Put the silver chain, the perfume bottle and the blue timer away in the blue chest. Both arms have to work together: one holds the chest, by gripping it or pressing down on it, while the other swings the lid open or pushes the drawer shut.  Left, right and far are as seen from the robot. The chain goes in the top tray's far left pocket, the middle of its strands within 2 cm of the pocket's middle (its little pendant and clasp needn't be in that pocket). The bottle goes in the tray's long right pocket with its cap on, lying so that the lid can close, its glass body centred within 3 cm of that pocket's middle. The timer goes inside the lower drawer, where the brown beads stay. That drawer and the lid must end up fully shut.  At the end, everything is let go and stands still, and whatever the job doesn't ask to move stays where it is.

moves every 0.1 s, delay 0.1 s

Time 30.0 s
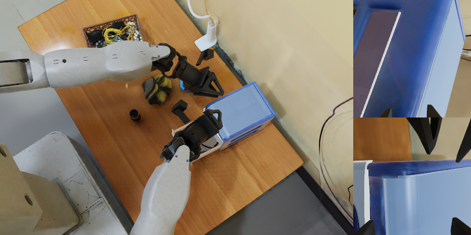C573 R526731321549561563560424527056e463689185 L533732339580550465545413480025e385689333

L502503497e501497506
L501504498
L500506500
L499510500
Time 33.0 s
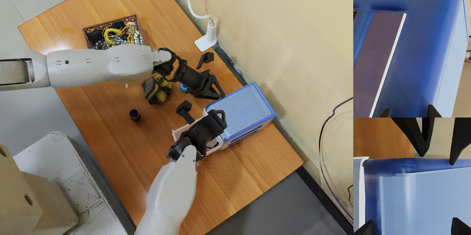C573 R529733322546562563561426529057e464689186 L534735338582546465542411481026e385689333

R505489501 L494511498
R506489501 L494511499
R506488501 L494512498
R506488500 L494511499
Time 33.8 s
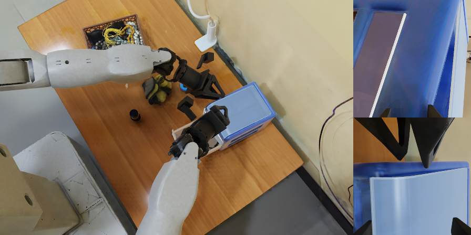C573 R530725323547561564560425528057e467688187 L534735338582546466542411481026e385689333

R505481499 L494511498
R507475500498499501500 L494511499
R509471502496498503500 L494512499
R515464506495498503500 L494512499
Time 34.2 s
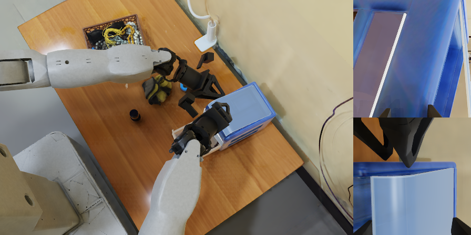C573 R531719323543565562562429532057e471685188 L534735338582546466542411481026e385689333

R518460509495497503500 L494511499
R522460511495497504500 L494511498
R526461512494497504500 L494511499
R528465515494497505500 L494511499
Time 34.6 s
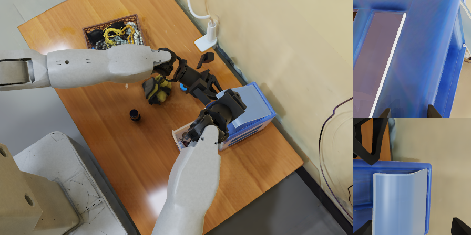C573 R538704327535573558566436540057e483679194 L534735338582546465542411481026e385689333

R531467516494497505500 L494511499
R533472517494497504500 L494511499
R532476519495497504500 L494511499
R521484514497498503500 L494511498
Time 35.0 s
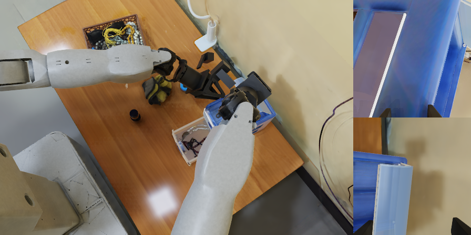C573 R550694332527580553568445548057e493671203 L534735338582546465542411481026e385689333

R518489512497498503500 L494511499
R516494510496498503500 L494512499
R518497510496499503500 L494511498
R510495507 L494511499
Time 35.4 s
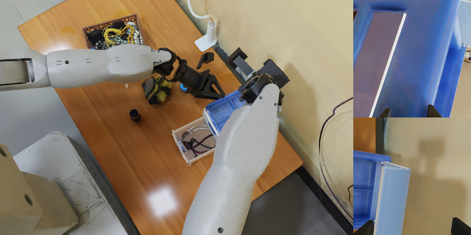C573 R557692335522584550569451553057e498665211 L534735338582546465542411481026e385689333

R509494507499499501500 L494511499
R509497505 L494511499
R509500505499500501500 L494511499
R507500504499500501500 L494511499
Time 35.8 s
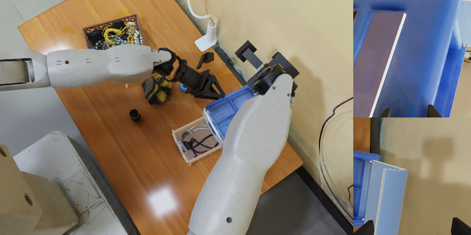C573 R560690338521584549569452553057e500663216 L534735338582546465542411481026e385689333

R505500504 L494511499
R506498504 L494512498
R506499504 L494511499
R506500503 L494511498
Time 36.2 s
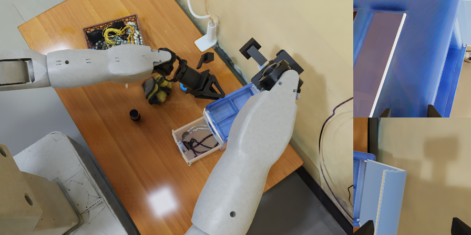C573 R563689339520585549570452554057e501661218 L534735338582546465542411481026e385689333

R504500502 L494511498
R502501501 L494511499
L494511498
L494511498
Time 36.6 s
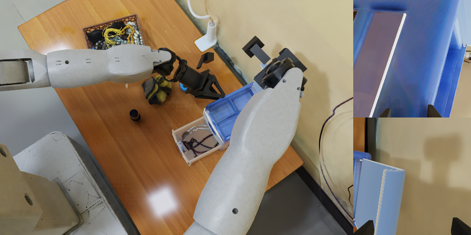C573 R564689340520585549570453554057e501661219 L534735338582546465542411481026e385689333

L494511499
L494511498
L494511498
L494511498
L494512499
L494512499
R489491492499498500460 L493498504501500503540
R477482485499496499460 L491486510501500503540
R475483485499493498460 L482478515500500499530
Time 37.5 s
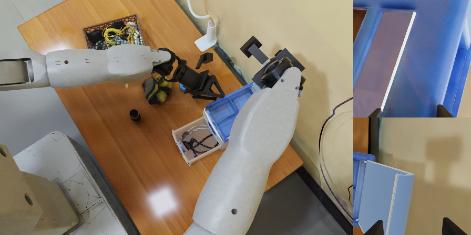C573 R557684338518585549566452558013e501661216 L530736339579552466547414479063e381689335

R484493484498491497477 L477474520500500496510
R489500486497491497500 L475479520501501497500
R484502487497489496500 L471490513506504496500
R479499488497487495500 L468495505511507493500
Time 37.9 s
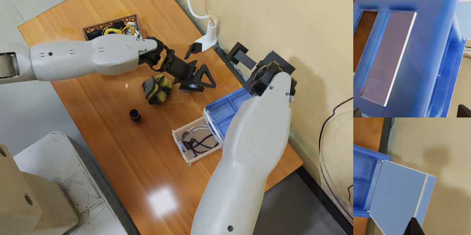C573 R551683334515586549555452568000e503660209 L520730346580550467542414472068e370689340

R478502487497485495500 L464499501513509491500
R480506486497485495500 L463503502513509492500
R482513485497486495500 L465502503514509491500
R481517486496486495500 L467499503514508490500
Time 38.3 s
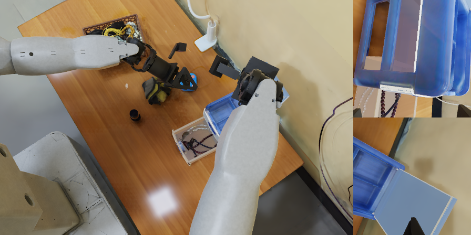C573 R542686330511587548536452580000e503660203 L506733345581547466527417451068e356686346

R481522488496486495500 L466499502514509491500
R481523490497485495500 L465501501514509491500
R482523489497485495500 L466501502514509491500
R483524488497486495500 L466500502514509491500
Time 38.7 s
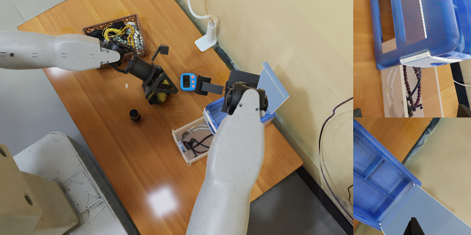C573 R535695326507589546515454588000e502661198 L492735346582544465510427432068e343681353

R483524489497486495500 L466500501514509491500
R482524489497486495500 L467499501514509491500
R482524490497486495500 L466500500514509492500
R482523490497485495500 L466500500514510491500
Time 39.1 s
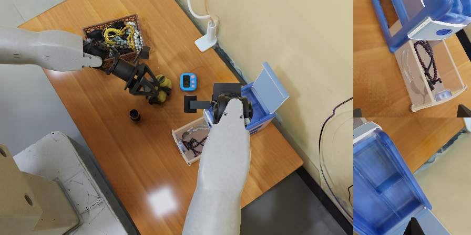C573 R528704323504590543496457590000e501662195 L480737346583543464495441419068e333676357

R482523490496485495500 L466500500513510491500e473486506
R482523490497486495500 L466501500513509492500e474486504
R482523490497486495500 L466502498513509491500
R481524489497485495500 L466500498514510491500
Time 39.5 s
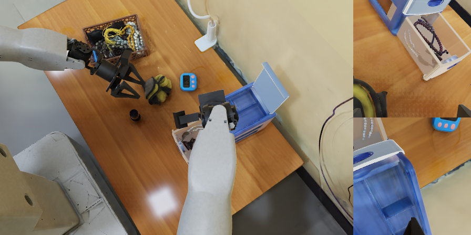C573 R521713320502592539474462589000e500662192 L466739346583540461478460411068e323670360

R483525490497486495500 L466501500514509492500
R484525492497487496500 L466501499513509492500
R487528494498489496500 L471510496512509492500
R489531496498491497500 L475518493512509492500
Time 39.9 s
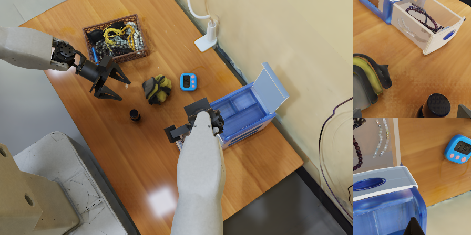C573 R514723317500593537455467583000e499663191 L453741346583539459463483409068e316665361

R494533497498494498500 L485526490509508494500
R495531501499496499500 L492532489507506496500
R496526503 L498529489505504496500e508521482
R498530504499499500500 L504522488503503495500e509520483
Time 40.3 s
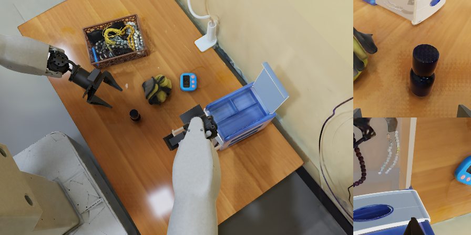C573 R513736317500594535449470581000e497666193 L446755342581539457454498411068e316668358

R500532504 L507516489501502496500
R500531504 L506514491501502498500
R498517503 L508503497
R500514503 L510498499
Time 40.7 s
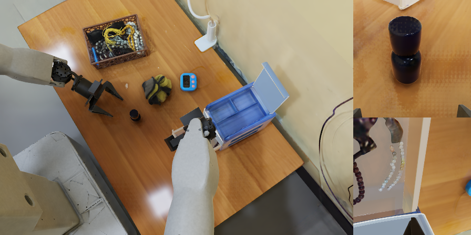C573 R513746318499594534449471581000e495669196 L446762338581538455452499412068e318672354

R501513503 L510496500
R502515502 L510496500
R500512502 L509496498
R500510502 L509496498
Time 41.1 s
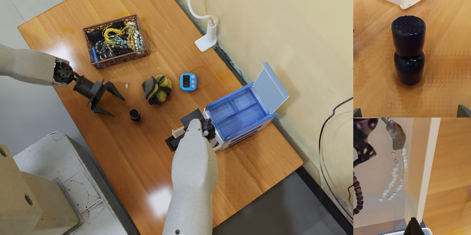C573 R513751319500594534449471581000e493670198 L448762339581538456452500412068e319673354

R500509501 L508496499
R500509501 L508496500
R500508501 L508496499
R500508501 L508496499
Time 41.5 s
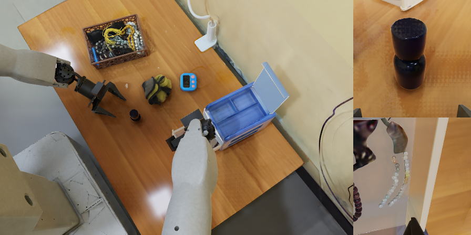C573 R514753320500594534449471581000e493671199 L449762339581538456452500412068e319674353

R499506501 L507495499
R499503500 L506495499
L505495499
L505495499
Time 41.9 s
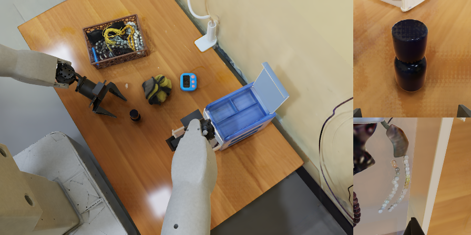C573 R513755320500594534449471581000e492671200 L449762339581538456452500412068e320674353

L505496500
L503498500
L502499499
hold
